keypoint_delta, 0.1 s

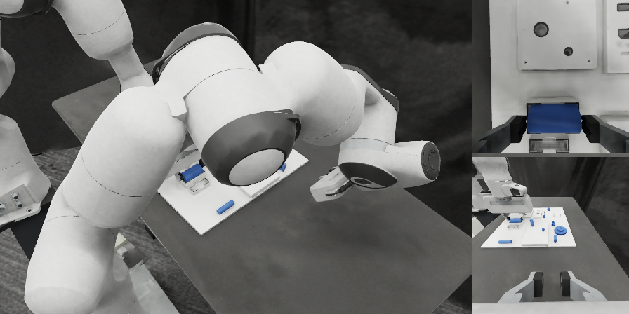R 218 788 729, -47 70 53, 75 0 66, 20. L -122 880 836, 0 100 0, 75 0 66, 64. Camera 922, 0 71 71, 100 0 0

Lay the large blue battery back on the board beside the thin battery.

R500500500503500503497500497 L499494500490501491511501509
